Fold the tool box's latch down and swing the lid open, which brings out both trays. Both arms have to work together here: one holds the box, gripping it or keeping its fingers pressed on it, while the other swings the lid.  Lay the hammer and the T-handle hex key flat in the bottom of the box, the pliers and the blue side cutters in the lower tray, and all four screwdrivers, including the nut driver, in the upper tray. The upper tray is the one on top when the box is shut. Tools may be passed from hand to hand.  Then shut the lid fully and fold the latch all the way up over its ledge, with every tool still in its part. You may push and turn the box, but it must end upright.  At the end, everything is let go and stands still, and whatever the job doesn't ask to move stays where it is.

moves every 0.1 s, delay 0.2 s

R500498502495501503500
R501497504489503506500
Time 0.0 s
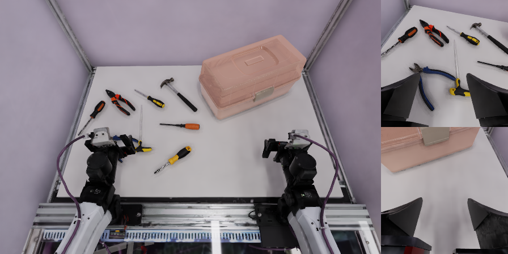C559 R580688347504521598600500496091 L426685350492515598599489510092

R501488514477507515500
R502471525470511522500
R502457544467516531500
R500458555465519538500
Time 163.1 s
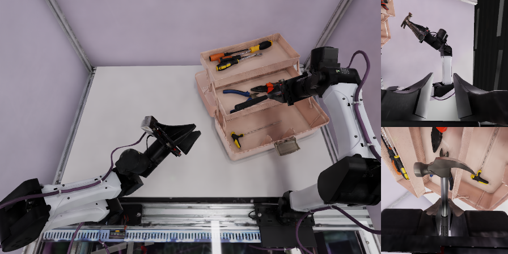C559 R572655374485584551531553421012 L501636330570473566465406499040

R583521502479510470490 L500498500
R561514498484506477490 L500498500
R545507496487504483490 L500498500
R529500495492502488490 L500498500
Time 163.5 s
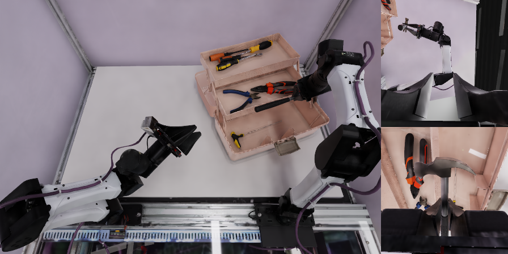C559 R600665378522593530532522408012 L501636330571474566467406498040

R518497495494501492490 L500497500
R513496495496500495490 L499496499
R510497495497500496490 L499496499
R510497496497500497490 L499496499
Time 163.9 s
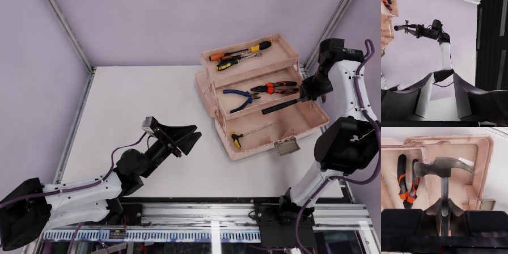C559 R604666378529592526533516407012 L502637330571474566467406498040

R510497496497500497490 L499497499
R509497497497500497490
R506499498
R502501498
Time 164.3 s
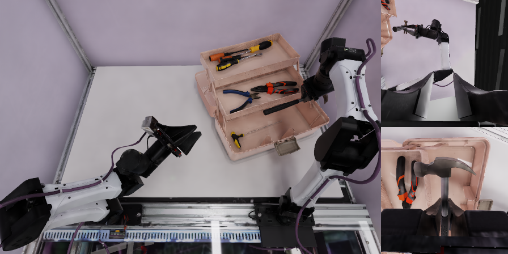C559 R606665378530592525533515407012 L501636330571473565466406498040

R500502499
hold
hold
hold
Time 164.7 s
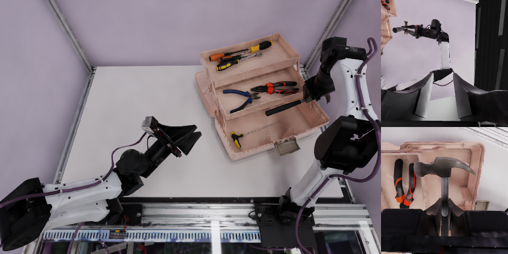C559 R607666377532592523533512407012 L501636330571473565466406498040

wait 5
R499508501
R499515501
R499529501
R499542499
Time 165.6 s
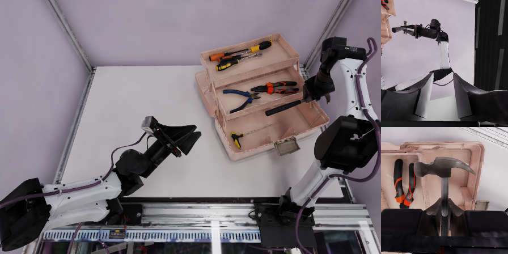C559 R607666378532592524533512407012 L501636330571472565466406498040

R498546499
R499542502504501500490
R500537505506501499490
R500536506507501499490
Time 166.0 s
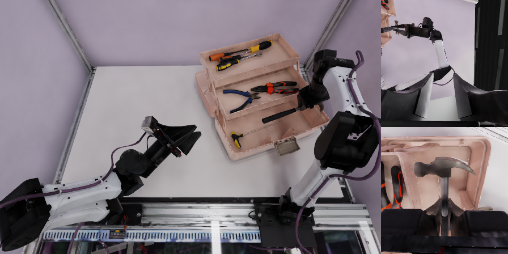C559 R607679376531593518533508406012 L501636330571472565466406498040

R500535506507501499490
R500537505506501499490
R500536505505501500490
R500536505505501500490
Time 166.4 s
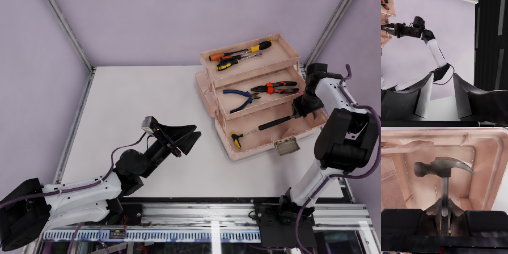C559 R607694376531593520533509406012 L501636330570472565466406498040

R500535504504501500490
R499535502
R499532500
R499530500
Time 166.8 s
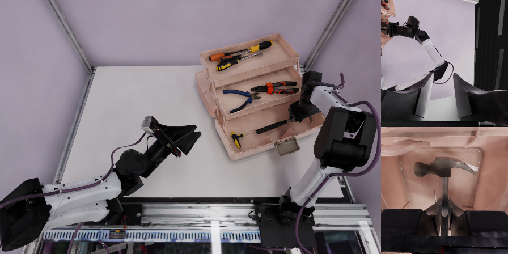C559 R607702377532592523533512406012 L501636330570472565466406498040

R498526499
R498524498
R498521497
R498519496
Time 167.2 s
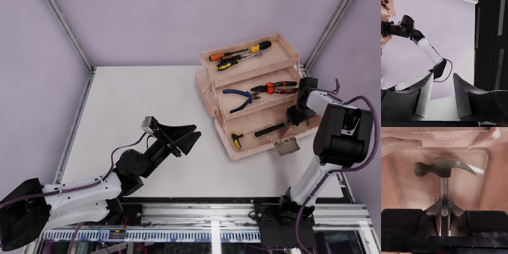C559 R607709378532592524533513407012 L501636330570472565466406498040

R497516495
R497515495
R497513494499500501519
R497512494499500501519
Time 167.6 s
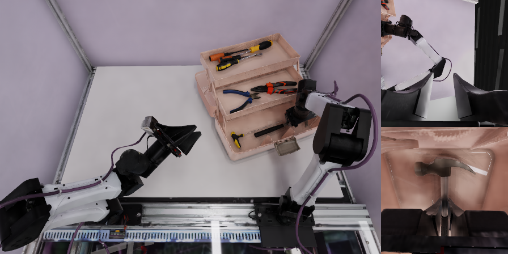C559 R607711379532591525533513407012 L501636330570472565466406498040

R497512494499500501517
R497513491
R496512489497500502500
R497509491497500502500
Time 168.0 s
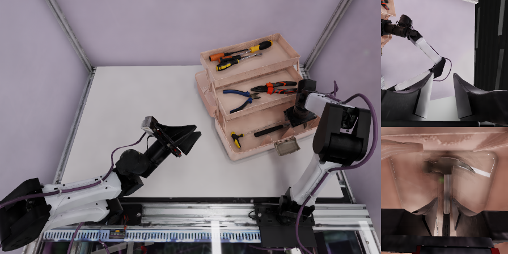C559 R607711379532591526533515407029 L501636330570472565466406498040

R497506495
R498506495
R498506495
R498506495
R498505495
R497506495
R498506495
R498506495
R498506495
R498506495
R497506495
R498506495
R498506495
R498506495
R498498495 L506505502502500505500
R498490495 L513509503503499510500
R498480494 L529521506509499524500
R498470494 L544530509514499536500
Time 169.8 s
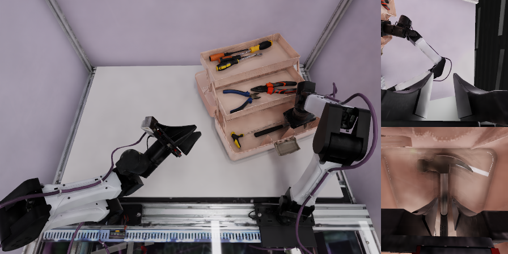C559 R607712378532591525533514407029 L502637330571474566468405497040

R498452495 L555535511521501547500
R499434500 L560542510526504554500
R500420502503500500500 L559547508531508559500
R499417500 L556550506533511561500
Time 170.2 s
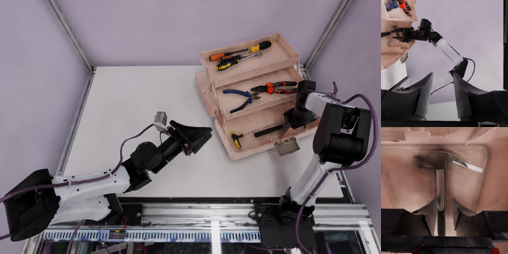C559 R607707377531593521533510406029 L516646334577493564503401485040

R498420494 L551550505536515560500
R497425490 L547548504538518559500
R494427488499500501500 L544546504539522557500
R492426488500500501500 L541543504540525556500
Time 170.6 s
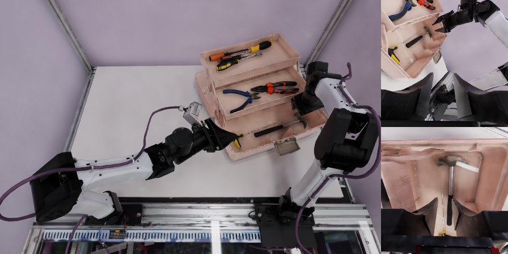C559 R608686380532591525533514407029 L534658336580519557549425455040

R479425496508496502500 L539539504541529553500
R468423503515494502500 L537536504541532551500
R451420513524490503500 L531532502537531545500
R441411522532487504500 L526529501533529539500
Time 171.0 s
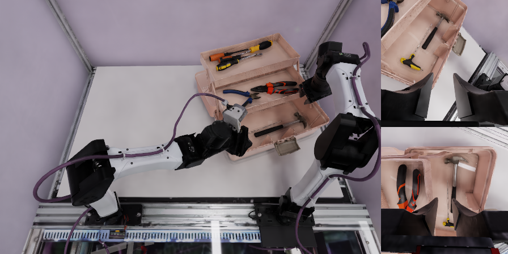C559 R606667382532590530535519408029 L549670337578540549560477423040

R437402522537486505500 L516521500525524530500
R438397522540486507500 L511514501519519522500
R438396516540486509500 L506506502512512513500
R437397512539485511500 L505500502507508507500
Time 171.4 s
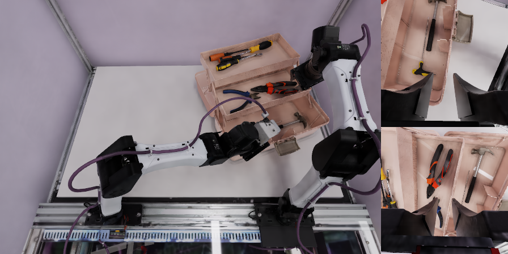C559 R591650387525581552545538419029 L555678337573553543543513411040

R442408506535486512500 L505498501504505503500
R447417502531487513500 L506496500502503501500
R459446503521490514519 L507496500
R468469505513493514519 L507496500
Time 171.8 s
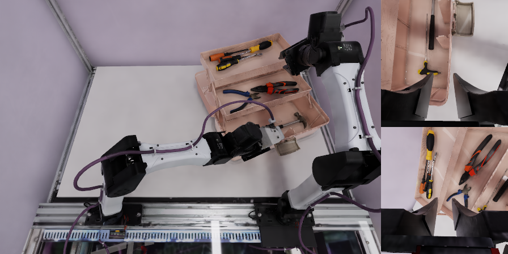C559 R572627392509561578550565443029 L554679337571556542535523409040

R480506511501497515514 L507496500
R488537515491499515500 L504498499
R490564519483500518500 L502499499
R490579523479501519500
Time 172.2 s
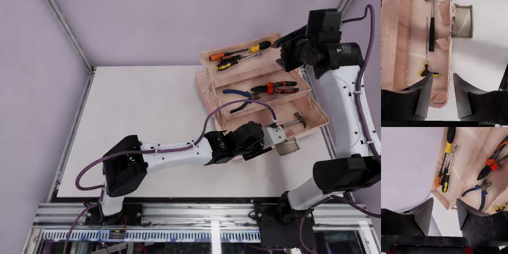C559 R567624393501557582545573448047 L556679337572556541534524409040

R481565522483499522500
R469542520489497524500
R464512516498496521500
R466494513503496518500
